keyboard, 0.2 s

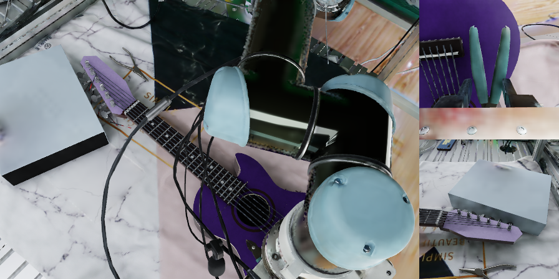R 149 637 91, 3 100 3, -73 4 -68, 36. Camera 758, 5 88 47, 100 -6 0

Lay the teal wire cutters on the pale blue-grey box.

> f1 x16
